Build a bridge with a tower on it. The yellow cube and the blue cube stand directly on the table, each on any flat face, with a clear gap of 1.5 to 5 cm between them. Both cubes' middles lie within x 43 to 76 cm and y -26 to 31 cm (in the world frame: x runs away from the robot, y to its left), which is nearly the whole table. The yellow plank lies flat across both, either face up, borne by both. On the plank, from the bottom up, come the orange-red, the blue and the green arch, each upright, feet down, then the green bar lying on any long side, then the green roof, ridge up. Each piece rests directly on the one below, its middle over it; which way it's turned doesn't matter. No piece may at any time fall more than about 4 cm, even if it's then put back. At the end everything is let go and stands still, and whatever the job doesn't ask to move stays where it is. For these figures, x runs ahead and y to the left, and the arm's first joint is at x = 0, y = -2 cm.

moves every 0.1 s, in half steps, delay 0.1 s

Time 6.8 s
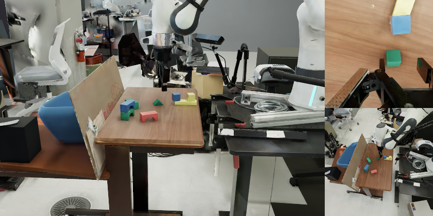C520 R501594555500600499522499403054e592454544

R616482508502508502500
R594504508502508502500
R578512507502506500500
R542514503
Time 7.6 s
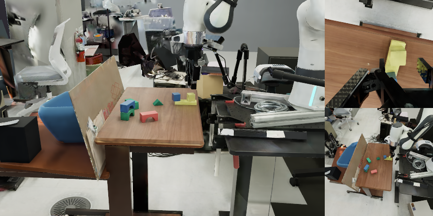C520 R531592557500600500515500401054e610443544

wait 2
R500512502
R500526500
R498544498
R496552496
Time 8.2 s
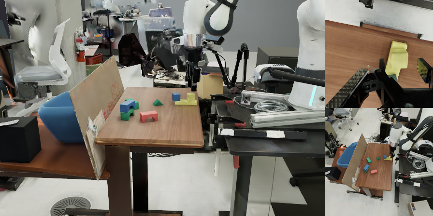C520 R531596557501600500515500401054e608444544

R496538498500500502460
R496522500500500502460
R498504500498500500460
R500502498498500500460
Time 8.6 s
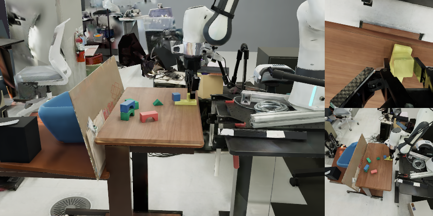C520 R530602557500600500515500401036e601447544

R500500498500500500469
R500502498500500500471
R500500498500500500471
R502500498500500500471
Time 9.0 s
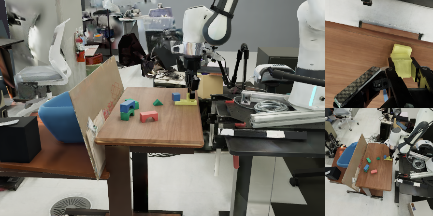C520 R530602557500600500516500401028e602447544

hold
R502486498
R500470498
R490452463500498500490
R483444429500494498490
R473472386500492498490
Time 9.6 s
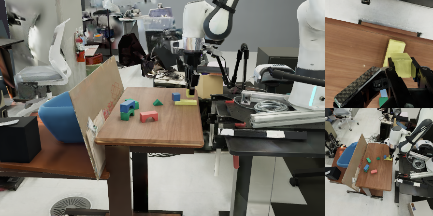C520 R529596552500600500517500401028e605445543

R468500376500490500490
R474538406500492500490
R478556436
R487548479
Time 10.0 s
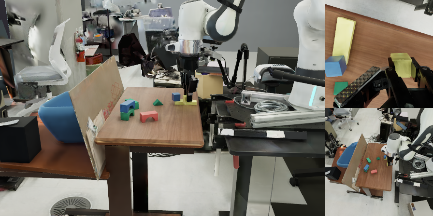C520 R524598530500600499523499403028e603446537

R490534493
R498510502
hold
hold
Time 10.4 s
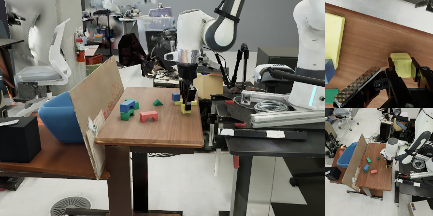C520 R523604528500600499523499403028e596450535

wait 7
R502506500
R504512500500498500490
R504510500
R500510500
R498508500
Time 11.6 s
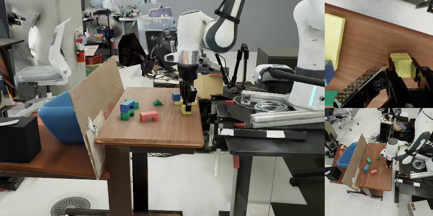C520 R524605528500600500524500403028e596451535

R498510500
R498512500
R500500500
hold
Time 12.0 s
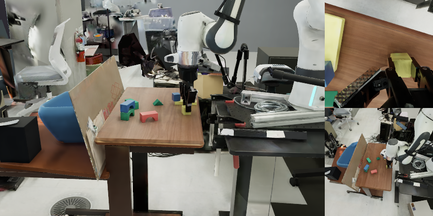C520 R524606528500600500524500403028e595451535

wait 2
R500500500500500500526
R500500500500500500526
R500484500500500500526
R500468500500500500518
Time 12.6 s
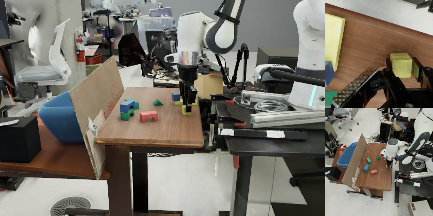C520 R524606528500600500524500403040e597450536

R495434520500500500509
R491412540
R478426589500496498500
R470456616500494498500
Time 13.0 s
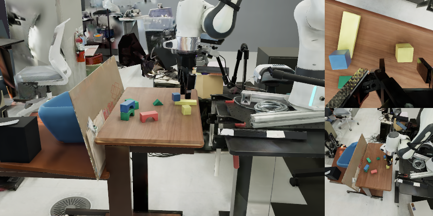C520 R522592534500600500524500403054e604446538

R464500616500494500500
R468516590
R481522545
R486522527
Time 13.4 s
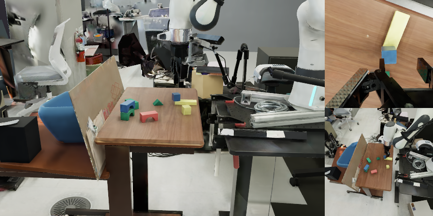C520 R516590555500600500527500404054e604446544

R493514508
R496506500
hold
hold
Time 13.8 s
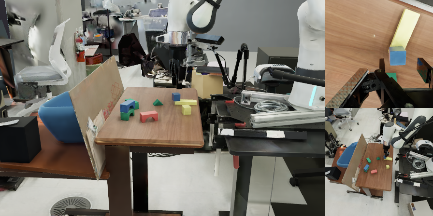C520 R515592558500600500528500404054e601448544

hold
R498512498500498500500
R498524498
R498544500
R496554500
R496542500500500500460
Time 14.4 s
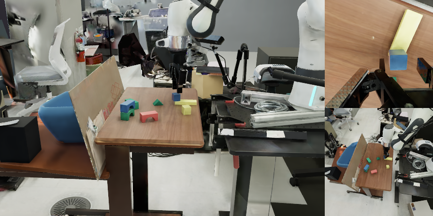C520 R516598557500600500528500404054e598450545

R494524502500500500460
R496506502500500500460
R498502500500500500460
R500504500500500500469
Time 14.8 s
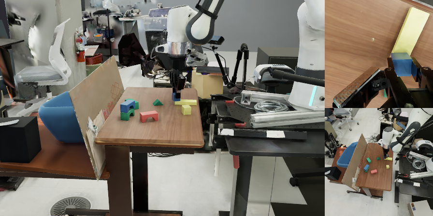C520 R515602558500600500528500404030e594452545

R500504500500500500471
R500504500500500500471
R500504500500500500471
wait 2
R500492500
R500480500
R496460472
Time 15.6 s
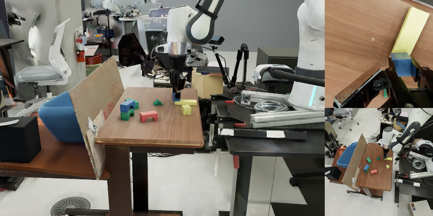C520 R515602557500600500528500404029e595452544

R492448443500502500490
R486454403500504500490
R483468389500506500490
R481496389500506498490
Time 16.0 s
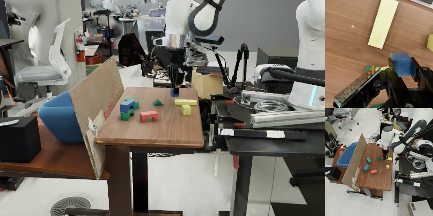C520 R513593543500600499527500404029e599449540

R481516399502506498490
R486546439
R490560469
R494546498
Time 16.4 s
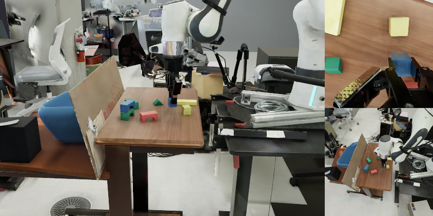C520 R510599525501600500524500403029e594452534

R494526500
R496504498
hold
R498498502
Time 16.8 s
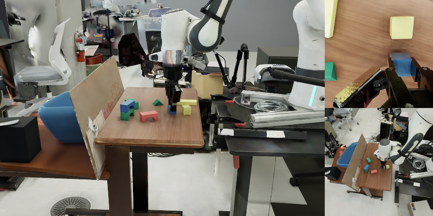C520 R510604525500600500524500403029e590455534

R498498502
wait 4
R500504500
R500508500
R500512500
R498512500
R498510500
R498508500
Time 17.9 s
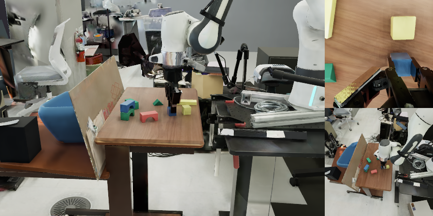C520 R510606525500600500524500403029e589456533

R500510500
R500514500
R500500500
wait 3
R500500500500500500526
R500500500500500500525
R500488500500500500526
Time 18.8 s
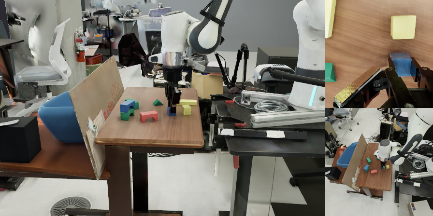C520 R510606525500600500524500403032e590456534

R500474500500500500518
R509446517500504500509
R520428531500508500500
R538442569500518500500
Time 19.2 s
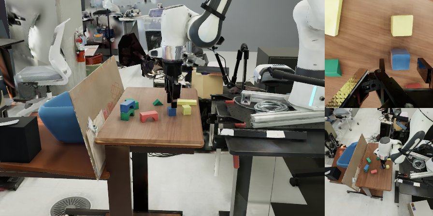C520 R510599527500600500522500402054e594452535

R550468591500526500500
R553506604500528500500
R550518595498526502500
R539526571498520500500
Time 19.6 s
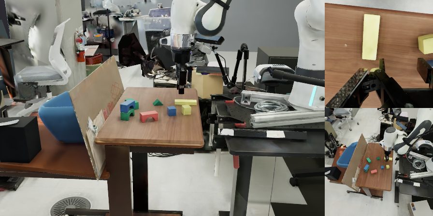C520 R520594546500600501503501400054e603446540

R530526558500514500500
R514524531500508500500
R507524514500506502500
R502514502
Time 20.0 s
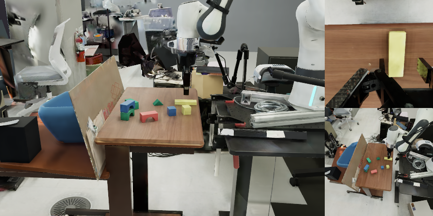C520 R525599557501600500493500400054e602447543

hold
hold
hold
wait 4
R500508500
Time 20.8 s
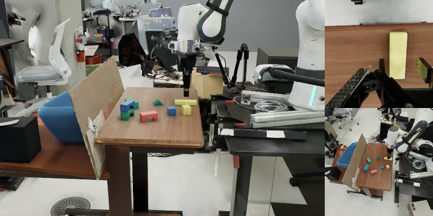C520 R525600557500600500493500400054e600448543

R500518500
R498534500
R496544502
R496536502500498500460
R496522502500498500460
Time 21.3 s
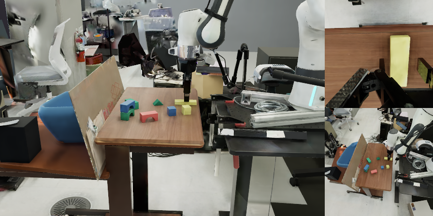C520 R526606556500600500493500400053e596450543

R496506502500500500460
R498502500500500500460
R498502500500500500468
R498502500500500500471
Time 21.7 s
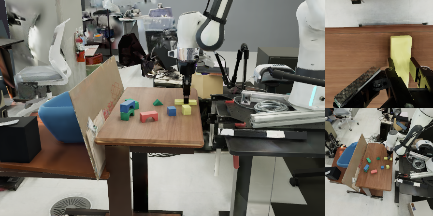C520 R525607557500600500493500400029e595451543

R500504500500500500471
R500504502500500500471
R500502502
R500502502
R500492500
R500480500
R495456482500494500490
R490438463500490500490
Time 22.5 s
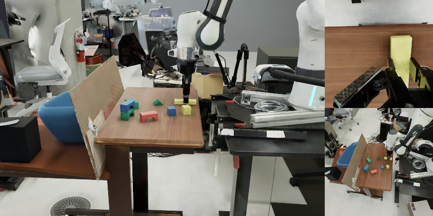C520 R525607557500600500493500400029e595451543

R485442429500482500490
R480458409500474500490
R474476402500472500490
R474482408500474500490
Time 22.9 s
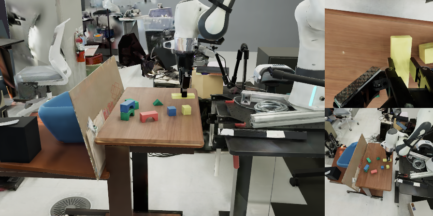C520 R522596543500600500507500400029e602447540

R480496433502480500490
R483510447502484500490
R492520475502492500490
R494520494
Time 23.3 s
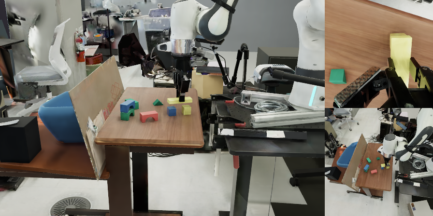C520 R517596527500600500524500403029e600448536

R500508504
hold
R500494502
R500496502
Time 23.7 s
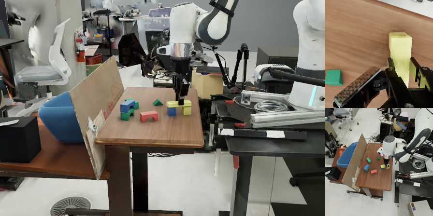C520 R517599527500600500524500403029e598450535

R502496502
R502496500
hold
hold
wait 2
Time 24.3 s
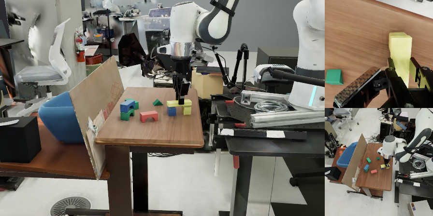C520 R517598526500600500524500403029e598449535

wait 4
R500504500
R500508498500502500490
R500512498
R498512498
R496510500
R496508500
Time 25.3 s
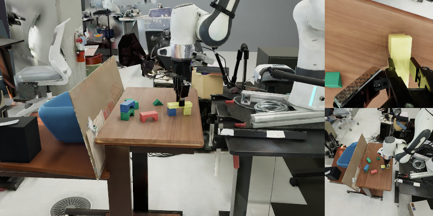C520 R517600526500600500523500403029e597450535

R496510500
R500500500
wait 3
R500500500500500500525
R500500500500500500525
R500486500500500500525
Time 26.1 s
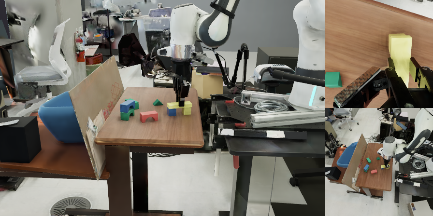C520 R517600526500600500523500403032e597450535

R500470500500500500518
R471452484500496500509
R442446466500492498500
R403474446500488498500
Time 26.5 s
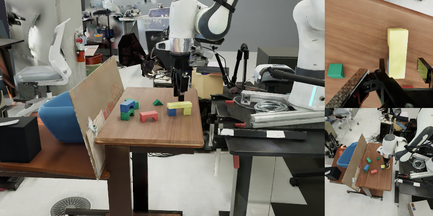C520 R514593524499600500525501403054e599449535

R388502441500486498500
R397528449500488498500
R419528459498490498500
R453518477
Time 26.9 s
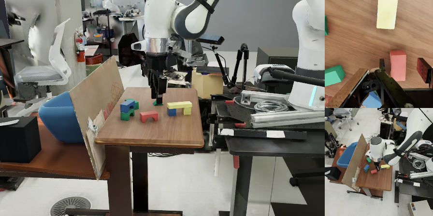C520 R494593513500600500534501406054e589457531

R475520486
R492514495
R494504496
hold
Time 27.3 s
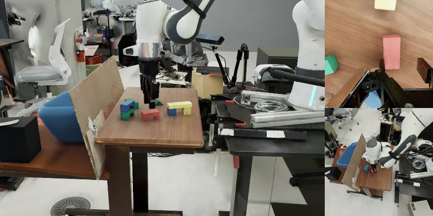C520 R489596511500600500535500406054e584461530

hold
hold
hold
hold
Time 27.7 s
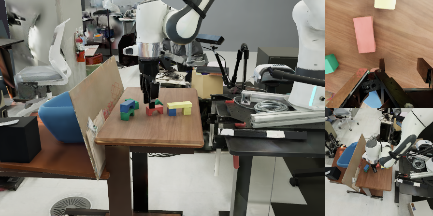C520 R489596511500600500535500406054e584461530

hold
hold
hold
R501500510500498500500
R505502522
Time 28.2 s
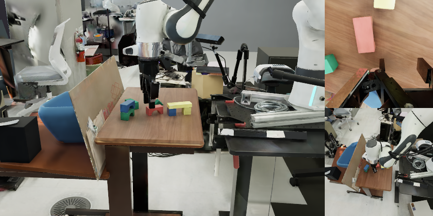C520 R489596511500600500535500406054e584461530

R513504549500496500500
R520506567500492500500
R521516574500492500500
R520526567500494500500
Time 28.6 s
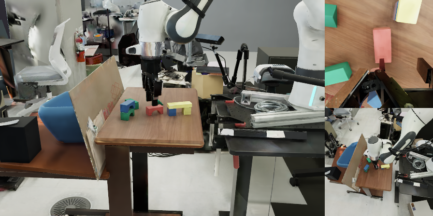C520 R491597522501600500539499408054e584460534

R510540533
R501546508
R496536494500498502460
R496522498502500502460
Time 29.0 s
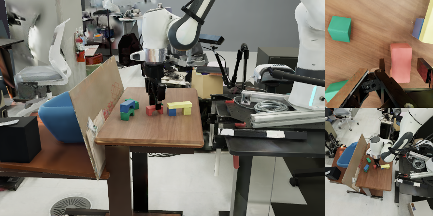C520 R494605528501600500541499409053e583462537

R498506502502500502460
R500504502502500500460
R500502502500500500469
R500502502500500500470
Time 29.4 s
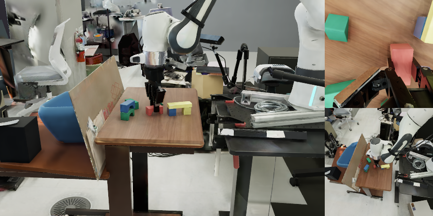C520 R493606528500600500541500409030e582463536

R500502502500500500470
R500502500500500500470
hold
R500488500
R500474500
R504434500
R510404501
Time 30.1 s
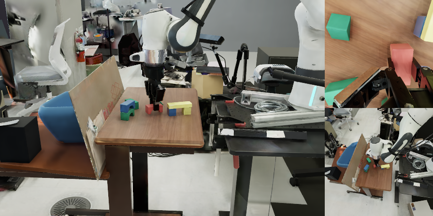C520 R493603528500600500541500409030e584461536

R536386498500506500490
R556388496500512500490
R589448494500518500490
R607504493500522500490
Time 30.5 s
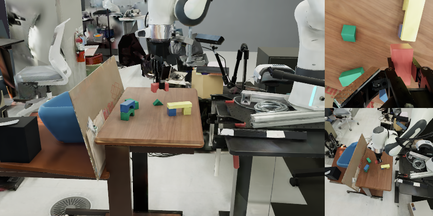C520 R501582528500600500535500406030e597450537

R588556496500518500490
R556558496502514502490
R520540499502508502490
R504530500
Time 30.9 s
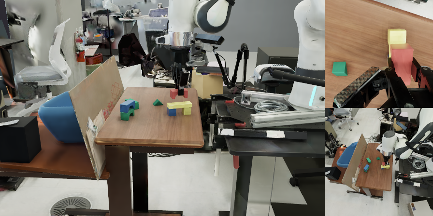C520 R517590526501600500524500403030e603446536

R498512502
hold
R498494502
R500496502
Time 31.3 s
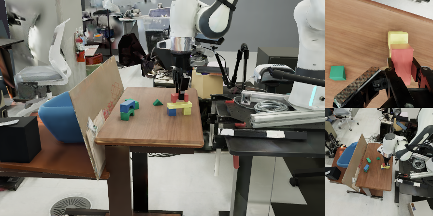C520 R517593526500600500523500403030e601447536

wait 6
R500504498
R500510498
R500512498
R498514500
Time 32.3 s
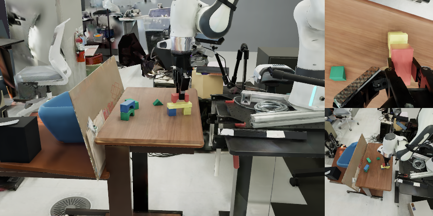C520 R517594526500600500523500403030e601447536

R498510500
R498510500
R498510500
R498512500
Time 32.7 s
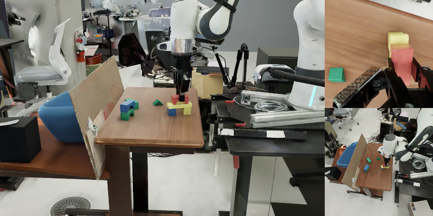C520 R517595526500600500523500403030e600448536

R500500500
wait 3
R500500500500500500524
R500500500500500500524
R500488500500500500524
R500476500500500500517
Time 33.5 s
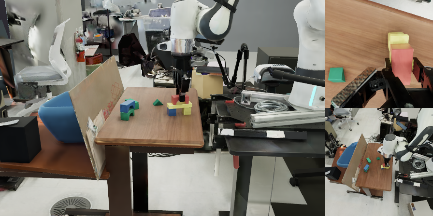C520 R517595526500600500523500403042e601447536

R482458497500490500508
R462450494500478500500
R431462487500464498500
R417476487500456496500
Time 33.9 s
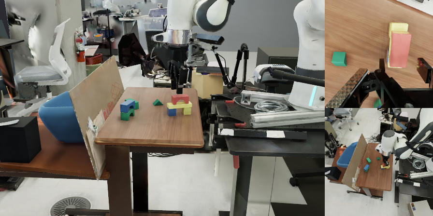C520 R512586525499600501535501406054e603447536

R405494484498454498500
R405500484498452498500
R407502484498452498500
R405504484500452498500
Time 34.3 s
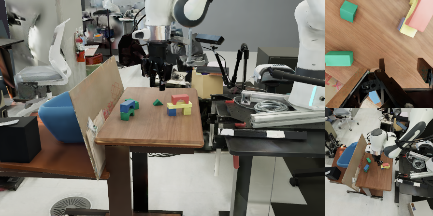C520 R494584522499600501565501424054e593453536

R407510484498454498500
R413514484498456498500
R429516487498464498500
R441516490500472500500
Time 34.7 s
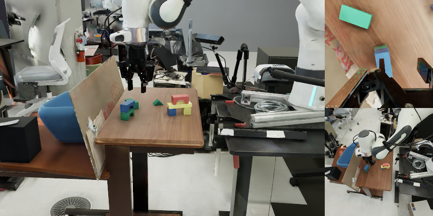C520 R476586519500600500586500449054e581464537

R466514492500482500500
R480514495498490500500
R494508498
R496504500
